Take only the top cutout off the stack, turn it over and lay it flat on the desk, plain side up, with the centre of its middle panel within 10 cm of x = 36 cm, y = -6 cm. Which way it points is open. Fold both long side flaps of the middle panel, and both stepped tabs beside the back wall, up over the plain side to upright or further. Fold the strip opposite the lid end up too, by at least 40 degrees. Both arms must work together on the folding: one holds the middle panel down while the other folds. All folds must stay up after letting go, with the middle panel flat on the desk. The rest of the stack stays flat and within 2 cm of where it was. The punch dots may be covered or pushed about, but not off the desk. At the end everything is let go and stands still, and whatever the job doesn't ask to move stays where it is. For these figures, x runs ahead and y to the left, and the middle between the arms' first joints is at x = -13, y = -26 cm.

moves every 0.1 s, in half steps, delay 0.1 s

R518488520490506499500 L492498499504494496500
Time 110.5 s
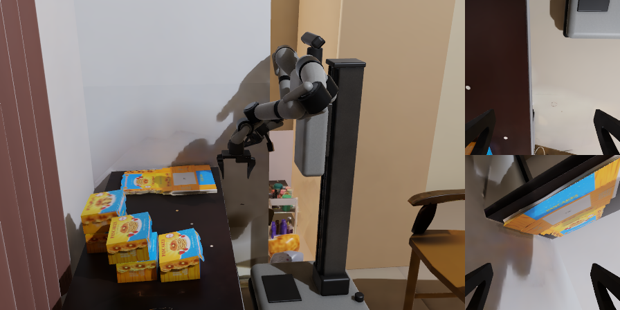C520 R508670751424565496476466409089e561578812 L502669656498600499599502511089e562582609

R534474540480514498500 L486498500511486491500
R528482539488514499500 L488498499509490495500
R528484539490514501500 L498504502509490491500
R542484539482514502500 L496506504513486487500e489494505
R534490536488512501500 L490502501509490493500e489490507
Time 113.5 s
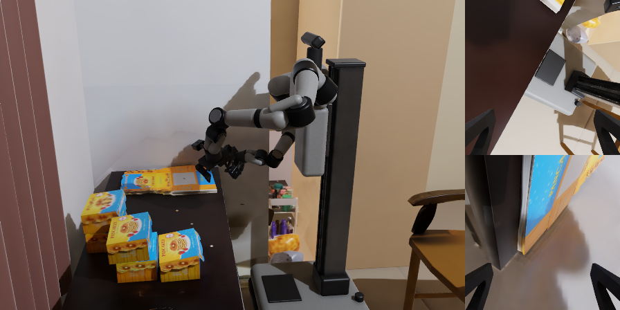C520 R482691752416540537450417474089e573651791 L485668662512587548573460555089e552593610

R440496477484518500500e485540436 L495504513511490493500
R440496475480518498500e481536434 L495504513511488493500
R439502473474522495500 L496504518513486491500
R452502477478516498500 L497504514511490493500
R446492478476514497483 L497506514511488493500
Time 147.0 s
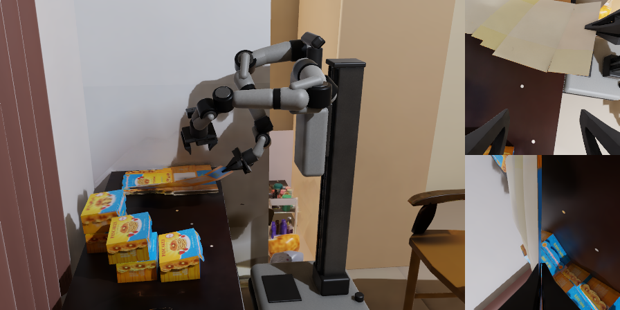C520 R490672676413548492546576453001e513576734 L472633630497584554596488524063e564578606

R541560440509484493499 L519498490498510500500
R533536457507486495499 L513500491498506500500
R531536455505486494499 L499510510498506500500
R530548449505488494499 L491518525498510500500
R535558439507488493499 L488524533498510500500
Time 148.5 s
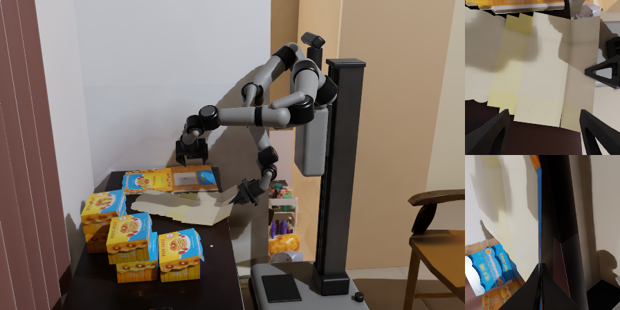C520 R497697660417556506554583486001e520604714 L465651644507586550600491501063e551592610

R504508484519496496500 L484554514500506504500e476524514
R509496489517492496499 L488558521502506504500e478524514
R517488494519488492499e507510493 L486564519499506506500
R514488498521488492500e504510496 L486562521499508506500
R512488497521490494500 L492568519500508504500
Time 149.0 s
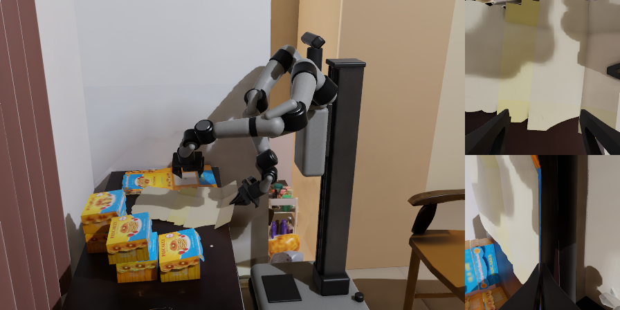C520 R497697660418556513556583502001e523609710 L461665647506587549600495496063e547598613

R504486504523490496500 L492574517500506504500
R506484503521490494500 L494572519502506504500
R505496492502494496500 L494572521502506504500
R505506487488500497500 L492564517499504506500
R504510484484500498500 L490552515499504506500
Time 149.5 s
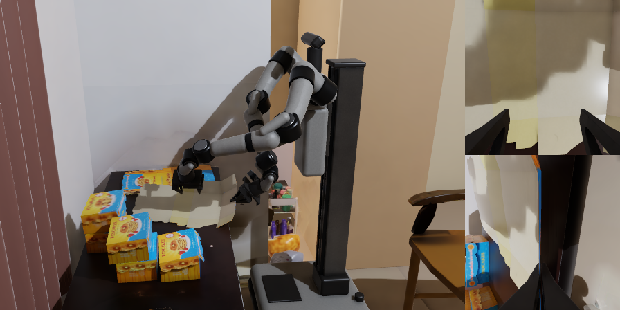C520 R498695662418554517557581514001e525609708 L460683651507587549600497491063e543608617

R503510488486500497500 L493542511502504504500
R503506490490500495500 L493526507
R503506488490500495500 L496522504
R502506486488500497500 L494522501
R501506488488498497500 L494522499
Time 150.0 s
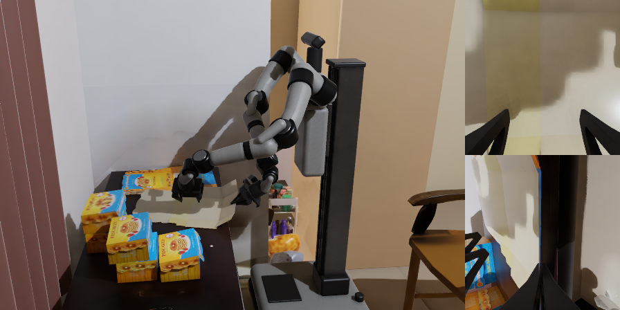C520 R498697660418555514556583504001e523610710 L460691653506587550599499490063e541614620

R503504488490498497500 L498520502
R503502488492498497500 L496514502
R503502488492498497500 L496512502
R501500488492498497500 L494512499
R502500486492498497500 L496514502
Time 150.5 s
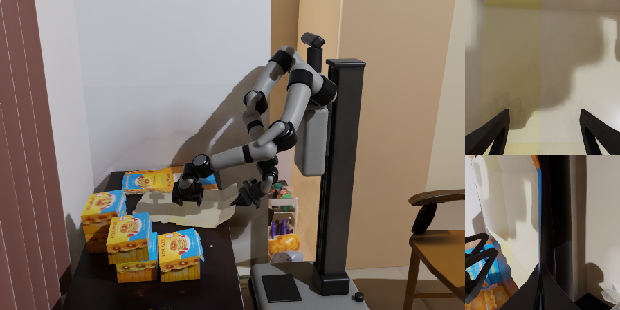C520 R498698660418556512556583497001e522611712 L460695653506587550599499490063e540616622

R502500486492496497500 L496512502
R501500488496496498500e497506506 L498508502
R503498488e498504504 L496504500
R505498490 L496500500
R503498490498494498500 L496500500
